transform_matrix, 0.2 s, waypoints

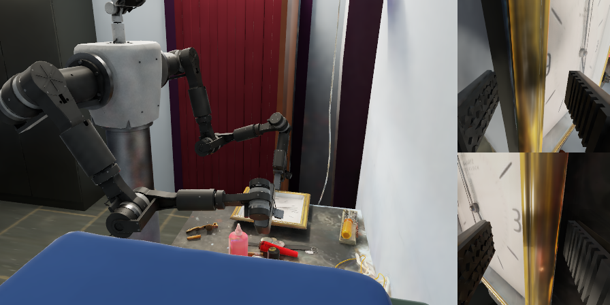R 552 -25 50, -6 66 -75, 6 -75 -66, 45. L 525 227 47, 7 -72 -69, 5 -68 73, 46. Camera 799 -1082 685, -32 88 -34, 94 35 0
right matrix: 0.997 0.060 -0.057 0.552 0.083 -0.748 0.659 -0.025 -0.003 -0.661 -0.750 0.050; gripper: 0.045
left matrix: 0.996 0.054 0.074 0.525 0.091 -0.684 -0.724 0.227 0.011 0.728 -0.686 0.047; gripper: 0.046

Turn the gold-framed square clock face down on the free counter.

right matrix: 0.997 0.049 -0.058 0.553 0.075 -0.755 0.651 -0.023 -0.011 -0.653 -0.757 0.046; gripper: 0.043
left matrix: 0.996 0.056 0.074 0.525 0.092 -0.685 -0.723 0.225 0.010 0.727 -0.687 0.045; gripper: 0.044
